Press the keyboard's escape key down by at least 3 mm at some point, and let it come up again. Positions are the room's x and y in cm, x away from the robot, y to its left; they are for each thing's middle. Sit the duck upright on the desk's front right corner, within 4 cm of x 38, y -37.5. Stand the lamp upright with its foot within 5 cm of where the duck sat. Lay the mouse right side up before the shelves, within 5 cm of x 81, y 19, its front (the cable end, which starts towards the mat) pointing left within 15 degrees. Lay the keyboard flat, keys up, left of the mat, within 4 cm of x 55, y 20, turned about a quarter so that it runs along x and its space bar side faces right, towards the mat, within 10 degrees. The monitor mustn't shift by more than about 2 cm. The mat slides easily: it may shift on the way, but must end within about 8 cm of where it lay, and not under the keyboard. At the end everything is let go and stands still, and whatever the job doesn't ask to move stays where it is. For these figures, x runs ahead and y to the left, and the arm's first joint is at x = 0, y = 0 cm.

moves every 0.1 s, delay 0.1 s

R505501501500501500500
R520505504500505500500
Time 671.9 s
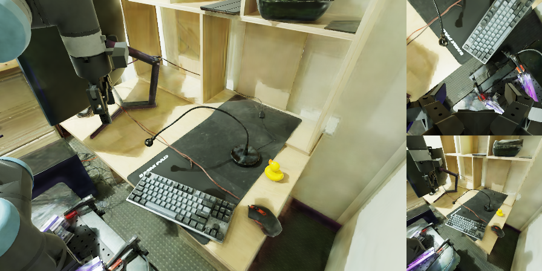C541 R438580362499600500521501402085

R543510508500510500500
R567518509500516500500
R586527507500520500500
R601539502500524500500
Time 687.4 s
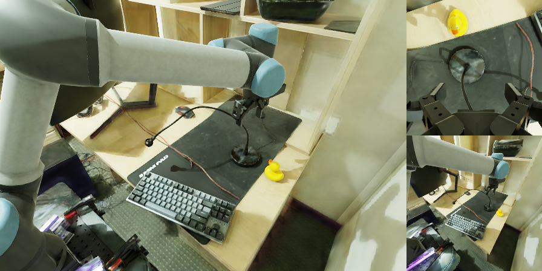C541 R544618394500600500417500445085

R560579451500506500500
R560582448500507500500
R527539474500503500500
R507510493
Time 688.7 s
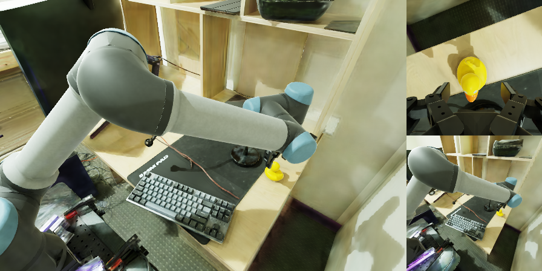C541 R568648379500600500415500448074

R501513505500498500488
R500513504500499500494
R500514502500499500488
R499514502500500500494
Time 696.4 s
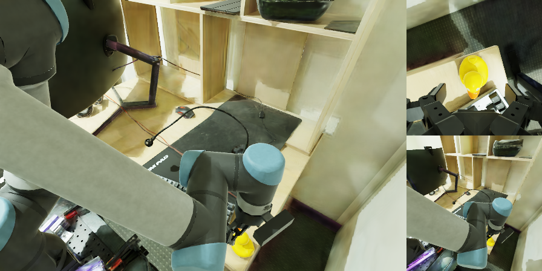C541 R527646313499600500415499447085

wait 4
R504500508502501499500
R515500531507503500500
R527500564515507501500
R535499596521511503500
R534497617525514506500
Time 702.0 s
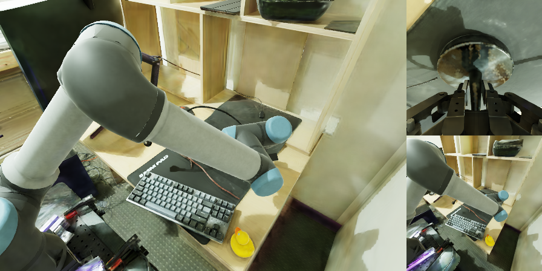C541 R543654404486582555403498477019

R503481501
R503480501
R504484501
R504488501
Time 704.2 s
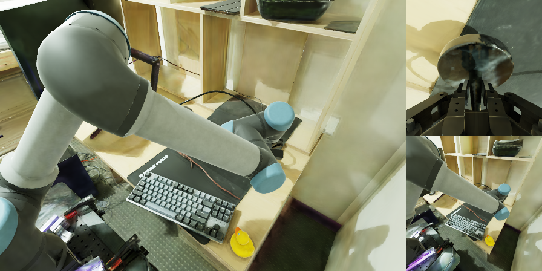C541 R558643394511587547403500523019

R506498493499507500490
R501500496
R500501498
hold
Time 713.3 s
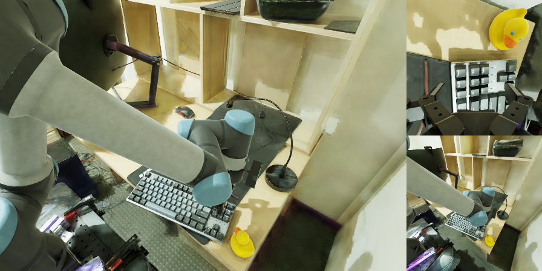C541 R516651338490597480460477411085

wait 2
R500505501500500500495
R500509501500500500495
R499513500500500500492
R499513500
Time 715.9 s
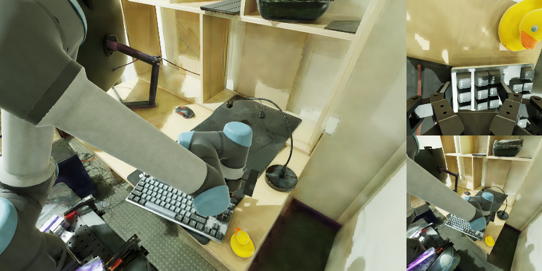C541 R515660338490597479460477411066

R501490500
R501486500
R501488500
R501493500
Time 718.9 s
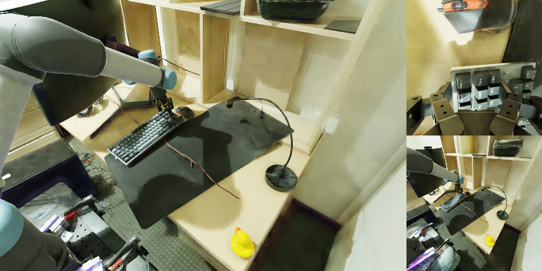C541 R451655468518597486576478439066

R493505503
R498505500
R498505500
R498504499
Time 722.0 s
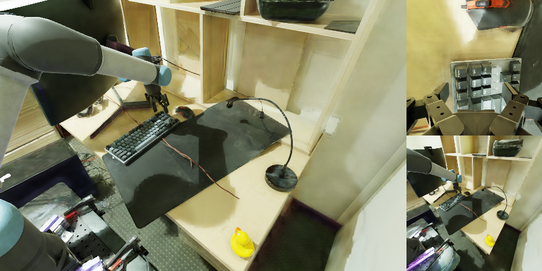C541 R446654470518597486578477442077

R501495501
R501495501
R501496501
R501498500
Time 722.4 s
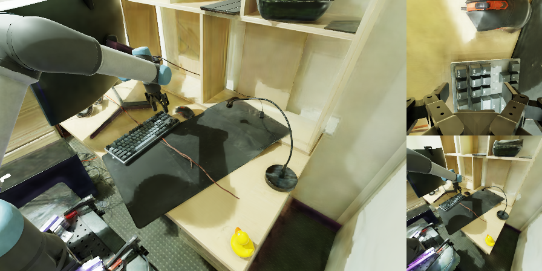C541 R446653470518597486578477442077

hold
hold
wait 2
R496500497
R485499490501500502500
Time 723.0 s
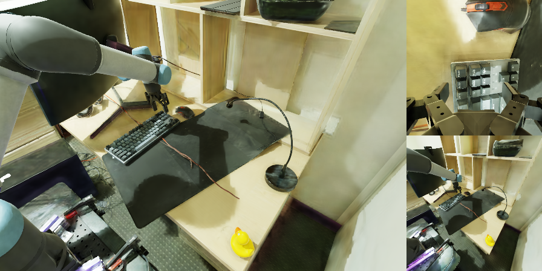C541 R446652470518597486578477442077

R469498480503500503500
R453497468504499504500
R440497457504499505500
R432498446504499506500
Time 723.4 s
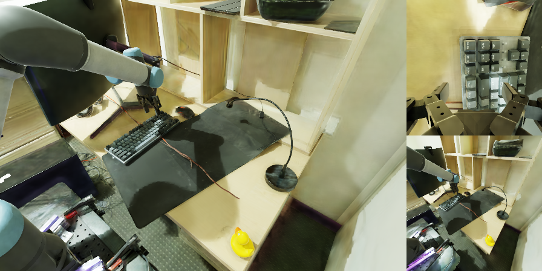C541 R435652462515598490579482441077

R428499438505500507500
R428501431505500506500
R431501429504499506500
R438503431504499506500
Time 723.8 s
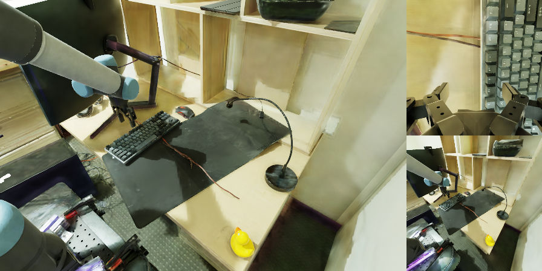C541 R409651440507600496580492441077

R448504437503499506500
R460504450502500504500
R475503468501500502500
R488502486
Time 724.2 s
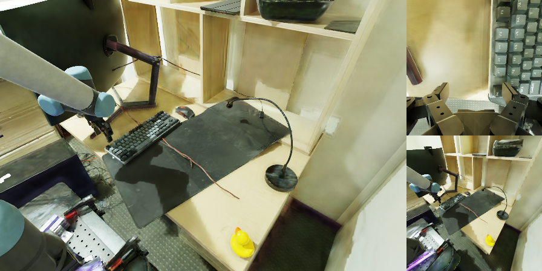C541 R390652418501600500581499441077

R497501496
hold
hold
R499501499
R499501499
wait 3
R499505500
R499509500
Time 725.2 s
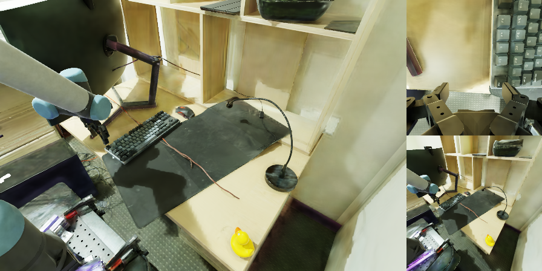C541 R389652417500600500581500441077

R500512500
R500512500
R500511500
R500509500
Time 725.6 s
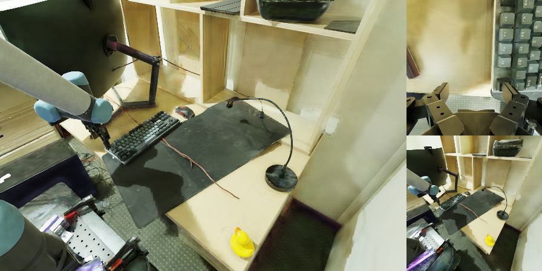C541 R389656417500600500581500441077

R500508499
R500508499
R500507499
R500505499
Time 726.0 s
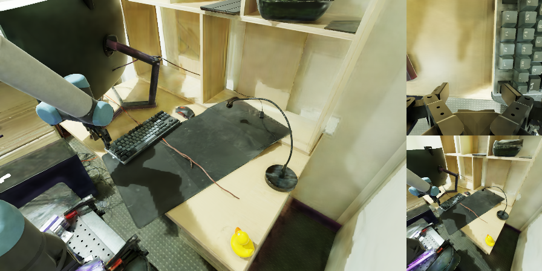C541 R389658417501600500581500441077

R500503499
R500502499
R500498499
R500493499
R500489500
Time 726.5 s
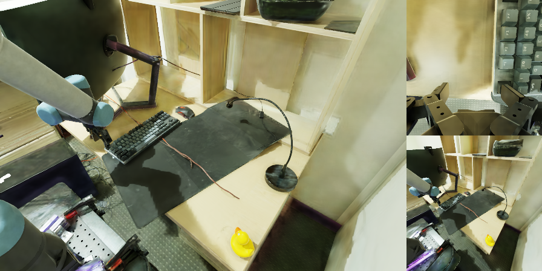C541 R389658417500600500581500441077

R500487501
R501486501500499500508
R501486502501499500508
R501490502501499500507
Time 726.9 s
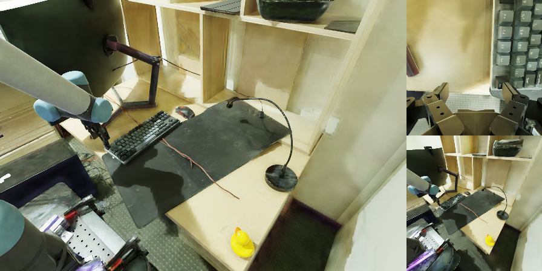C541 R389654416500600499581499442081

R501494503
R501497502
R501497502
R501497502
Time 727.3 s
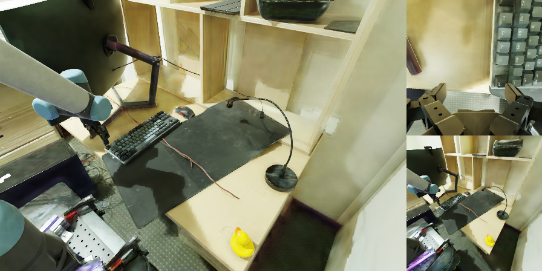C541 R389653417500600500582500442085

R501497502
R501498501
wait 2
R505492501
R515473502
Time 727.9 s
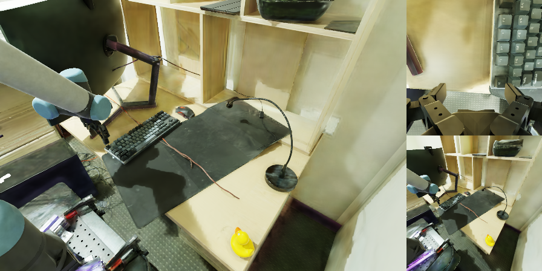C541 R389652417500600500582500442085

R526450501
R532435498
R531436495
R522453494
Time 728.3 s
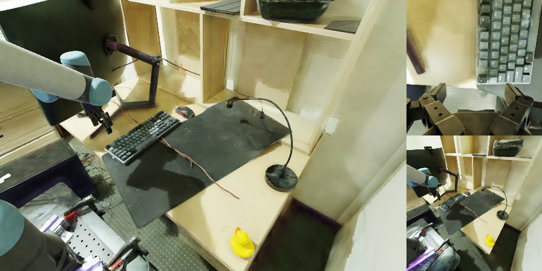C541 R398635417500600500582500442085

R510477497
R503494499
hold
hold
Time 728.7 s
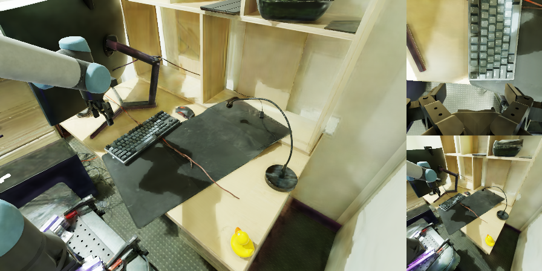C541 R402626415500600500582500442085

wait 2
R503501505
R513502519499500499500
R527504540497501497500
R541509558496501495500
R551516570495500494500
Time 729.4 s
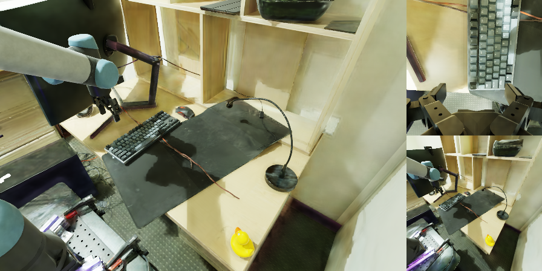C541 R408627424502600498581497442085

R558525576495500493500
R560533578495500493500
R559541573495500493500
R554544564495500494500
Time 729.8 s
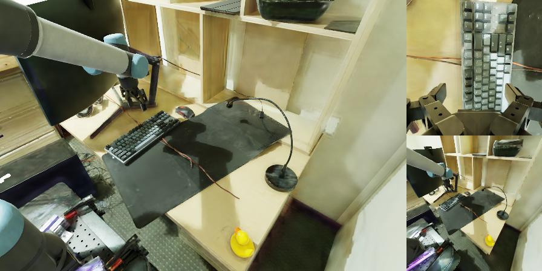C541 R429635452511599493581487442085

R546543552495500494500
R536537538496500495500
R522525522497500497500
R510513509
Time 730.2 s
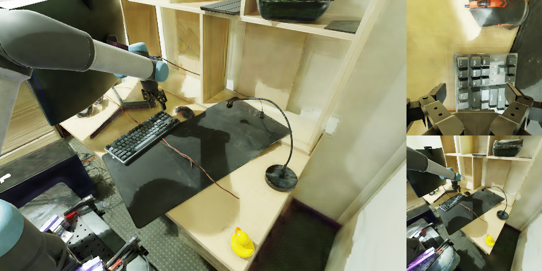C541 R446650471518597487579478443085

R502505501
R501503499
R501503499
R501502499
R501502499
R500502499
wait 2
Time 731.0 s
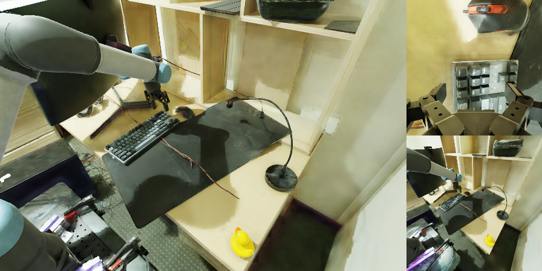C541 R447651471518597487579477443085

hold
R500505499500500500495
R500509499500500500495
R501512499500500500493
R501512499
R500513498
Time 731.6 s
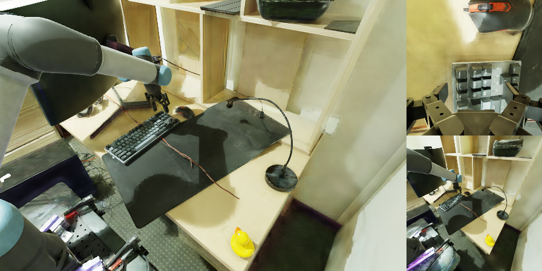C541 R447654471518597487579477443079

R500513498
R500512499
R500511499
R500509499
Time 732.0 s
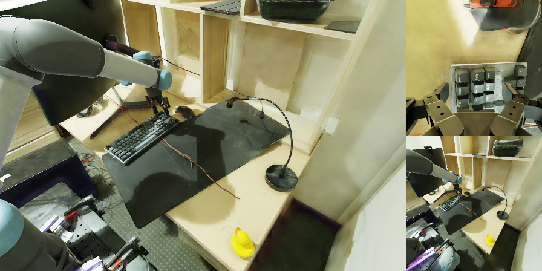C541 R447658471518597487579477443077

R500508499
R500508500
R500507500
R500506499
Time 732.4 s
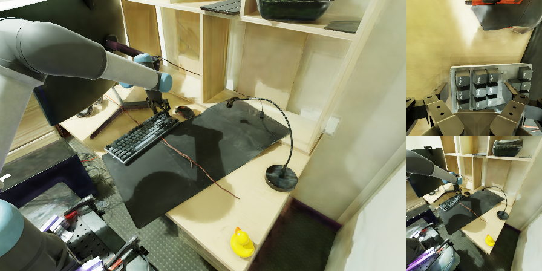C541 R447661471518597487579477443077

R500504499
R500503499
hold
R500500500
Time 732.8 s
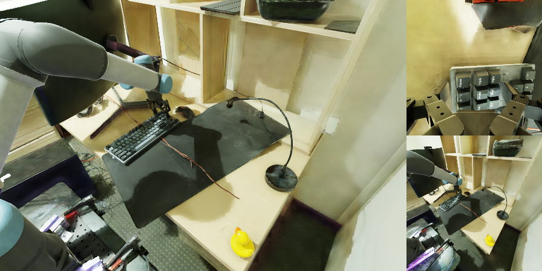C541 R447662470518597487579477443077

R499499500
R500498500500501500460
R500496500500501500460
R500495500500500500460
R499493500500500500460
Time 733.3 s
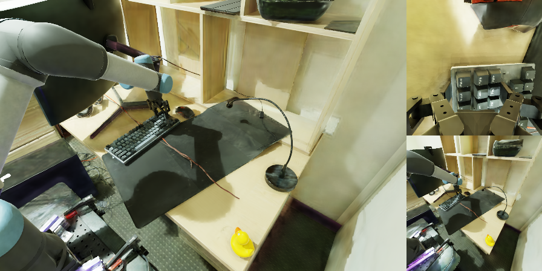C541 R447662470518597486579477443066

R499491501501500500460
R499490501501500500460
R500487502
R500483502
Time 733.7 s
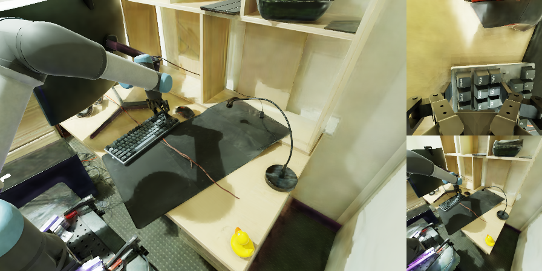C541 R446661470518597486579477443066

R500484502
R501488503
R501491503
R501491503
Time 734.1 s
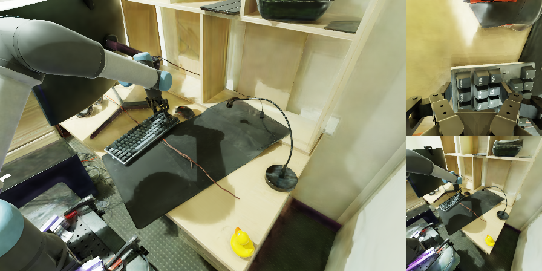C541 R446659470518597486579477443066

R500492502
R500492502
R500494502
R500497501
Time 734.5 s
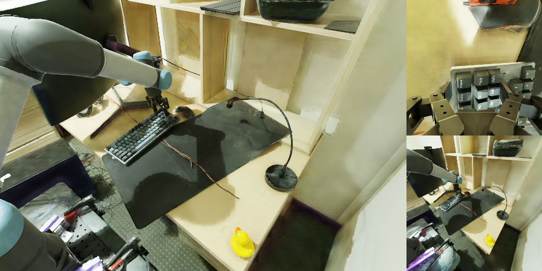C541 R447657470518597486579478443066

R500498501
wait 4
R513500494500502500490
R545500476500508500490
R587501448500517500490
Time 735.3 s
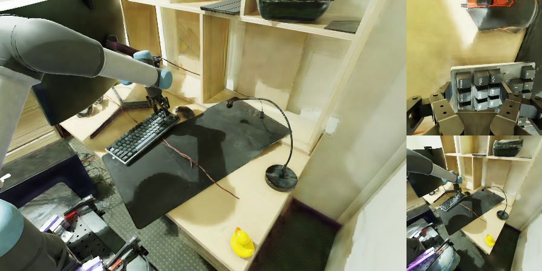C541 R449657469518597487578478442066

R619502417500524500490
R584502437500517500490
R584502424500519500490
R587503409499521500490
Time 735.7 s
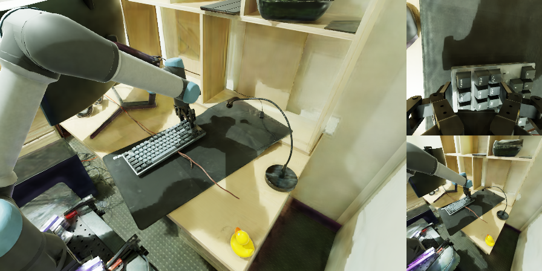C541 R482657445514598483562478425066

R575503418499519500490
R559502423499516500490
R547502428500515500490
R547503427500515500490
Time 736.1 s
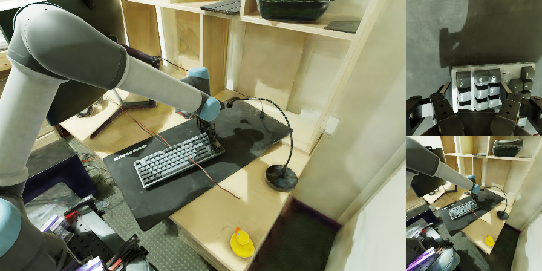C541 R507657417510597480544477413066

R520502465500507500490
R504502490
R499502498
R499502498
